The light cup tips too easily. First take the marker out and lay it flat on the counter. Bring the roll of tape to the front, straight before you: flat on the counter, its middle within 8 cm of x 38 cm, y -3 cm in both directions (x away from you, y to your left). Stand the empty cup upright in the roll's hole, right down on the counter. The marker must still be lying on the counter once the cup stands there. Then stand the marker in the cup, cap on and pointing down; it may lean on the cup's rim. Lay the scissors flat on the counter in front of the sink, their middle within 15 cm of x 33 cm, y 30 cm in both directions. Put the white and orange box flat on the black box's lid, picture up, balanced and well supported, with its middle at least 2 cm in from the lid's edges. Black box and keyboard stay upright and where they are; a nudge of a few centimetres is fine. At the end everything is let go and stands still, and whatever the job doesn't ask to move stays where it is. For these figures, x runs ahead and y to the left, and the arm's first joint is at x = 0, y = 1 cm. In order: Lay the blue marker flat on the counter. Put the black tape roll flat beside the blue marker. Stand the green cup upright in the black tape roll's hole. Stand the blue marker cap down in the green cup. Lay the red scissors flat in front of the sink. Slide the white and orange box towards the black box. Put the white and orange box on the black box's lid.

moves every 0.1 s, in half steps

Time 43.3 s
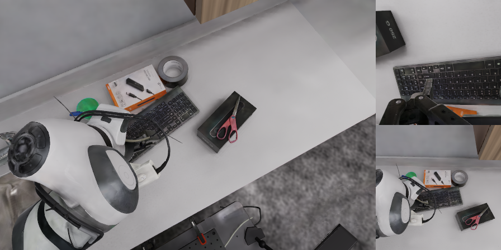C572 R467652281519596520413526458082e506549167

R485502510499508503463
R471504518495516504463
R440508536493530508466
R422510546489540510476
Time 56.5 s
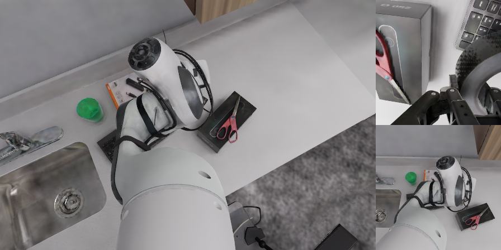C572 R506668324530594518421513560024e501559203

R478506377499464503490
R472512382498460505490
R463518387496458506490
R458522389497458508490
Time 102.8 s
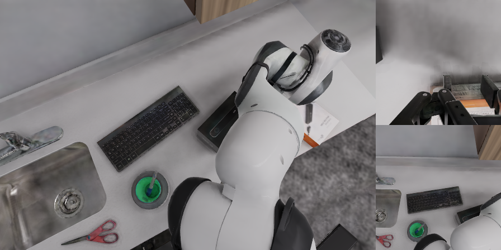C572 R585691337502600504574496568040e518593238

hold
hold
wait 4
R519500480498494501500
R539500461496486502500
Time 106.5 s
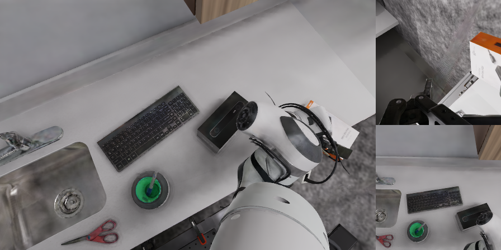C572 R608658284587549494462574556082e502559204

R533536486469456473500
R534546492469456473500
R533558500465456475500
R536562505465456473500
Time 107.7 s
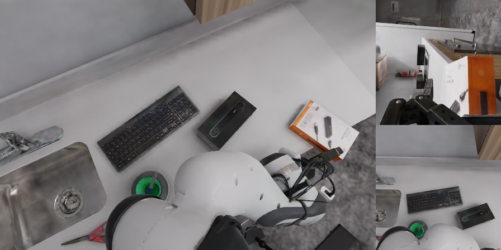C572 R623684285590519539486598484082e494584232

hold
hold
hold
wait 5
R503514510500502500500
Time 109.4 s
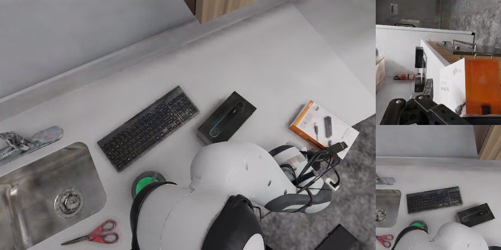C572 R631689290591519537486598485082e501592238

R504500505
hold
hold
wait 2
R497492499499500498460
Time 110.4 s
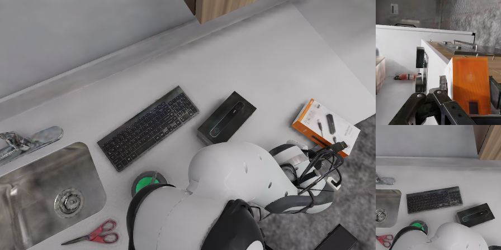C572 R630686290591519537486598484046e500590237

R496488497500500500460
R499496498500500500460
R501496502500500500460
R501496502500500500460
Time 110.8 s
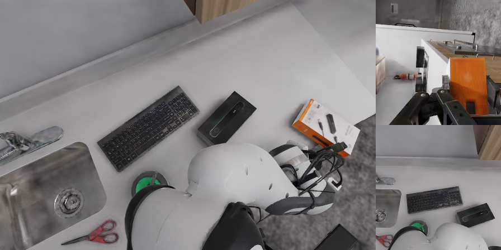C572 R630685290591519537486598484043e500589236

hold
R501496502
hold
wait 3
R498474501
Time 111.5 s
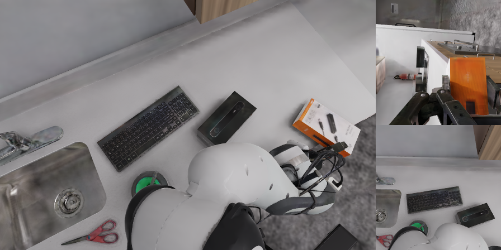C572 R630684290591519537486598484043e499587235

R497448499
R456434506500494500490
R418440509500486500490
R381452515500480500490
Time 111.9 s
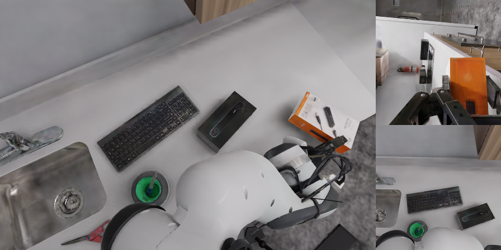C572 R619672293588520543487598483043e495576225

R375454514500480500490e467420409
R379454512500480500490e489420399
R379454512500478500490
R379460512499478498490
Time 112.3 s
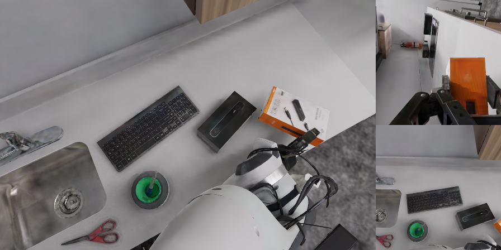C572 R593664296580521557489597480043e492562206

R375462516499478498490
R375468516500480500490e511462412
R374476514500480500490e473480431
R378484515499480498490
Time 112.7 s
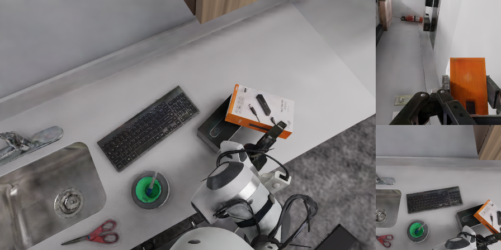C572 R567659300570522568492597478043e491555191

R382484517501480497490
R418504511502488499490
R454526507503494501490
R492538502
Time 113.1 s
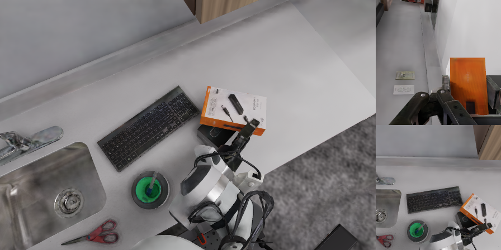C572 R551662302564521574494597478043e482556188

R500532504
R504516503
R499504503
R497496504
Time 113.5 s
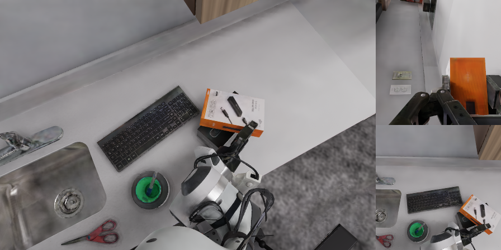C572 R551665302563521574494597477043e486556191

R499496503
R501496502
R501496502
hold
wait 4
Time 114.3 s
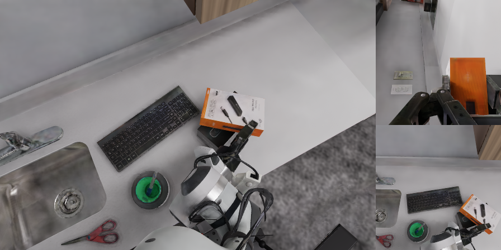C572 R551665302564521574494597478043e486556191

R502506504500500500539
R503514507500500500539
R506528508500500500539
R506538508500500500531
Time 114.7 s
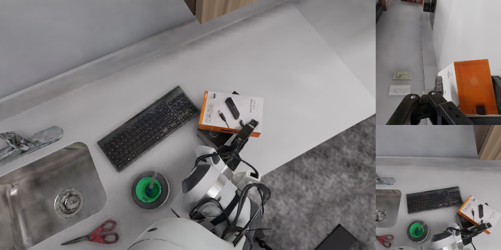C572 R552668303564520574494597478064e486557194

R490530489500500500522
R473518475500498500513
R461500457
R467488449
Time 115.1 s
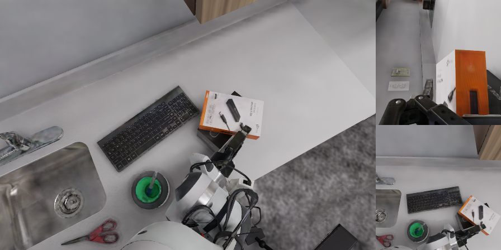C572 R547670298563520575495598479082e483557192

R468468453e510474424
R469454459e426502411
R474448473e392518419
R476460478
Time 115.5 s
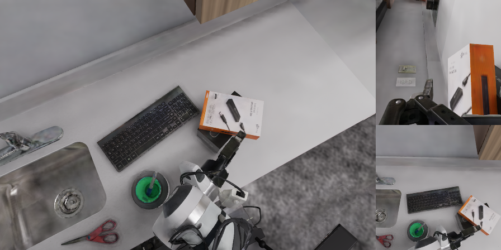C572 R540661292562519576495598479082e476556177

R499496485
R513506494
R501506502
R499504498
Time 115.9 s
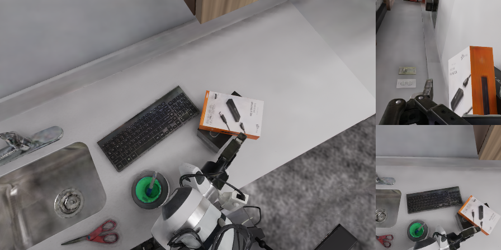C572 R541661291563520575494598479082e474557175

R499504498
R499504498
R499504498
hold
hold
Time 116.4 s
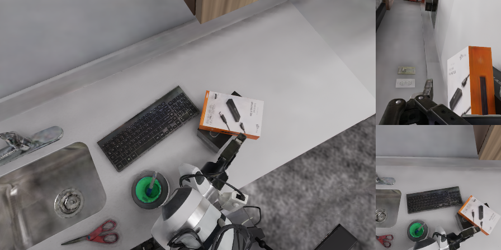C572 R541661291563520575494597478082e474557175

hold
hold
hold
hold
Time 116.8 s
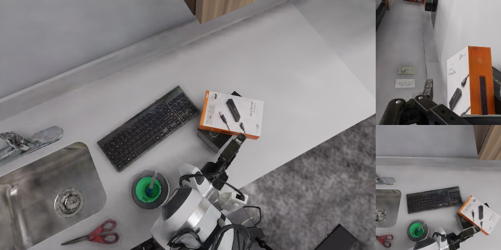C572 R540661291563520575494597478082e474557175

hold
hold
hold
hold
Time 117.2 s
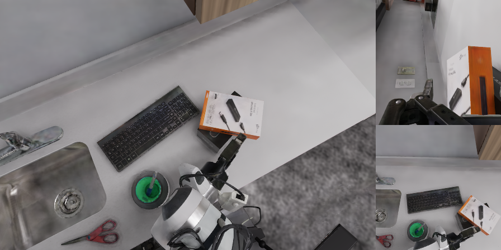C572 R541661291563520575494597478082e474557175

hold
hold
hold
hold
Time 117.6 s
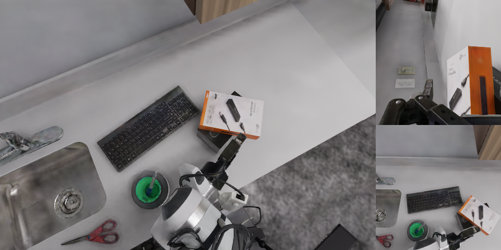C572 R541661291563520575494597478082e474557175

done
